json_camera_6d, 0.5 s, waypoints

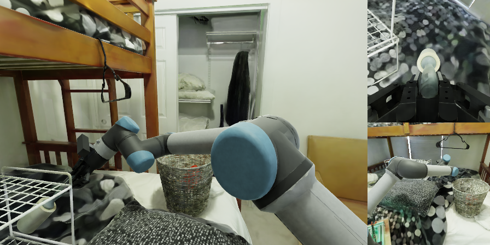R -393 209 671, -72 70 0, -44 -45 78, 25. Camera 592, -1 -98 -20
{"arm": {"position": [-0.393, 0.209, 0.671], "rotation": [-0.541, -0.557, -0.630, -0.441, -0.450, 0.777], "gripper": 0.025}}

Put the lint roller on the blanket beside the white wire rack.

{"arm": {"position": [-0.403, 0.268, 0.683], "rotation": [-0.581, -0.389, -0.715, -0.609, -0.376, 0.699], "gripper": 0.000}}
